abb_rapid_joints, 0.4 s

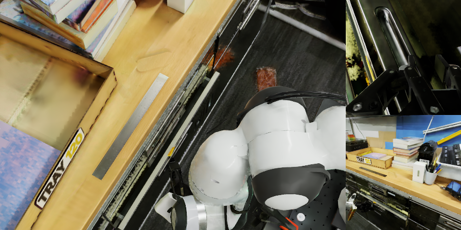R joints 25 59 9 -113 -101 112 83, 510 124 22, 60 -63 -48, -30 38 -88, 30. Camera 316 446 1300, 20 -34 -92, -86 -51 0
MoveAbsJ [25.0,59.5,8.9,-113.5,-100.8,112.2,82.5], vmax, fine, tool0;
g_MoveTo 30.3;

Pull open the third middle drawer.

MoveAbsJ [25.7,57.3,11.7,-122.6,-97.8,112.0,87.4], vmax, fine, tool0;
g_MoveTo 30.1;
